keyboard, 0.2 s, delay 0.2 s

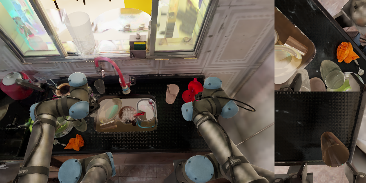R 368 921 374, 11 97 -23, 99 -10 8, 71. L -309 863 401, -12 98 -13, -68 -17 -71, 88. Camera 1179, -2 84 55, 100 2 0

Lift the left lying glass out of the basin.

R> r3 z8
